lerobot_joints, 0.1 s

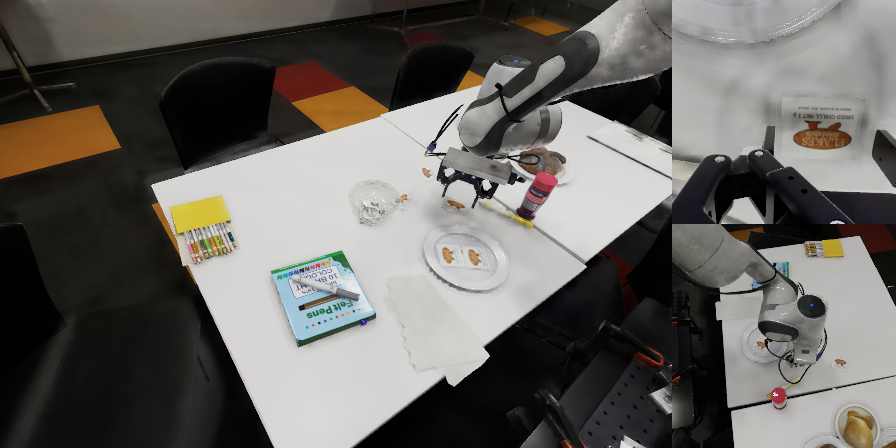R joints -8 41 -7 -109 8 150 44, 598 -162 26, 0 0 -100, 91 41 0, 73. Camera 258 532 618, 53 -46 -71, -60 -80 7
{"j1.pos": -8.4, "j2.pos": 40.7, "j3.pos": -6.6, "j4.pos": -109.3, "j5.pos": 8.0, "j6.pos": 150.2, "j7.pos": 44.3, "grip.pos": 83}

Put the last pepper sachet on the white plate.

{"j1.pos": -8.9, "j2.pos": 42.6, "j3.pos": -6.2, "j4.pos": -108.2, "j5.pos": 8.5, "j6.pos": 151.1, "j7.pos": 43.9, "grip.pos": 83}
